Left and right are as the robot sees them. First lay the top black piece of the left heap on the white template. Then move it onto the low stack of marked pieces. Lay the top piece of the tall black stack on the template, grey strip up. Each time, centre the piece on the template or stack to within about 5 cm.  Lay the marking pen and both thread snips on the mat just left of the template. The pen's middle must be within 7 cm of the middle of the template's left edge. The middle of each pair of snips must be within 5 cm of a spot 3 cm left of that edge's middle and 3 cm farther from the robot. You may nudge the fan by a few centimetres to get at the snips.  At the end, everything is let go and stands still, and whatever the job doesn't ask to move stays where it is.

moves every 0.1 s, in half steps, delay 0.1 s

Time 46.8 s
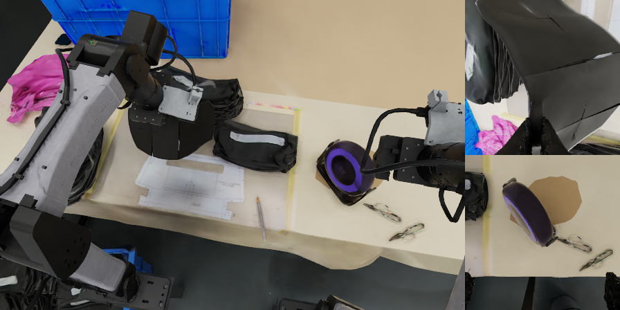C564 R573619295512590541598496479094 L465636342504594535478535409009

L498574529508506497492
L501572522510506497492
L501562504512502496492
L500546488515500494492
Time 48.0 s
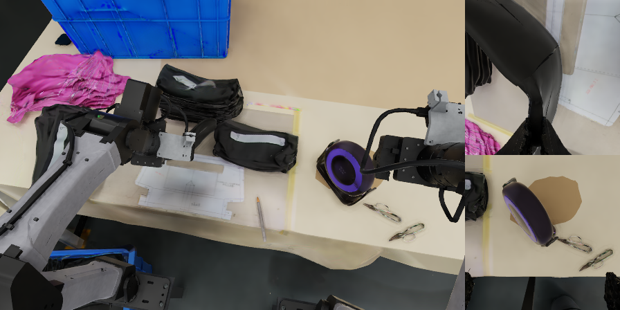C564 R573619295512590541598496479094 L460655328503590543487543411009

L502518431512474500492
L502520433512474500492
L504526435512474500492
L503530437514474500492
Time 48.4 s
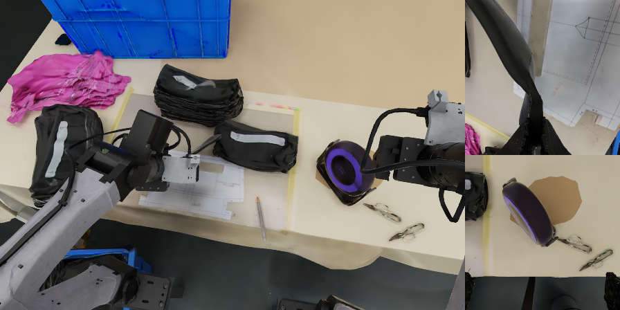C564 R573619295512590541598496479094 L462658317499589545494545411009

L501540439512474500492
L499546441512474500492
L499550452512478500492
L500554458512480498492
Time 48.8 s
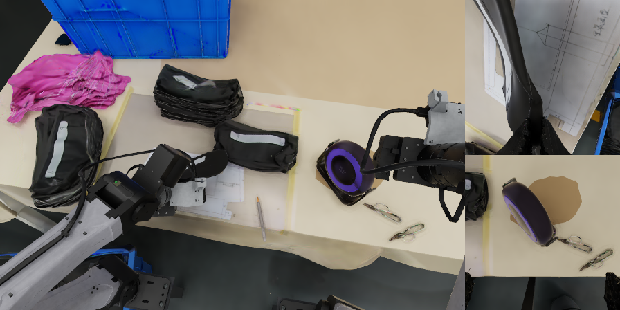C564 R573619295512590541598496479094 L464665306495589546499546411009

L499554468514482496492
L502554475516486496492
L502550486516488496492
L503548491515490494492
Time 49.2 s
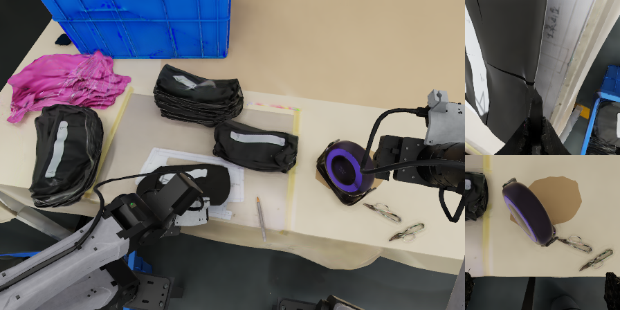C564 R573619295512590541598496479094 L464675298492589546501546411009

L502530502515490494492
L503516506513492494492
L501504510512494496492
L499502508510496499492
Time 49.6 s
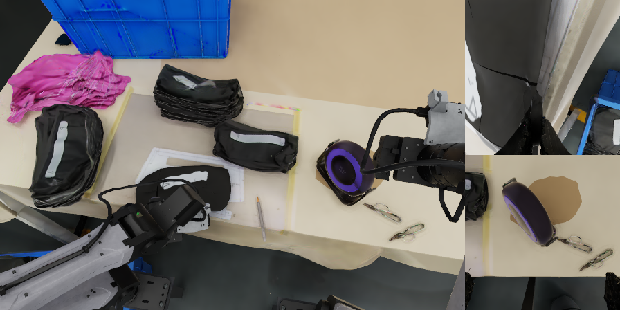C564 R573619295512590541598496479094 L465680297492588547505548412009

L497504507508496501492
L497504505508498501492
L496504503506498501492
L496504503
